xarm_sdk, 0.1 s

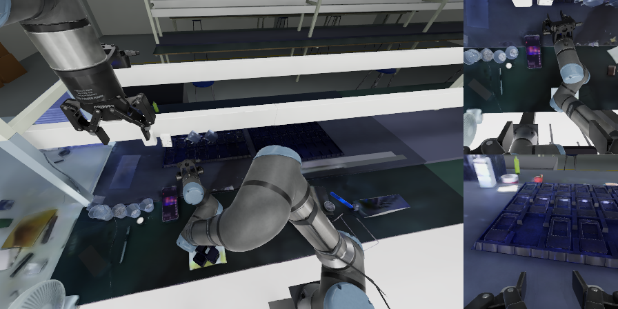R 651 138 50, 84 15 -52, 18 -98 -1, 57. L 377 190 518, -1 0 -100, -1 -100 0, 88. Camera 54 0 786, 67 -11 -74, -16 -99 0
right.set_servo_cartesian([651.3, 138.2, 49.6, -179.4, -58.4, 9.6])
right.set_gripper_position(558)
left.set_servo_cartesian([377.1, 189.8, 518.4, -179.9, 0.3, -0.3])
left.set_gripper_position(849)

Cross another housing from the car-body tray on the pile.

right.set_servo_cartesian([744.7, 91.6, 47.8, -180.1, -58.3, 2.9])
right.set_gripper_position(562)
left.set_servo_cartesian([377.2, 189.8, 518.3, -180.0, 0.4, -0.2])
left.set_gripper_position(850)
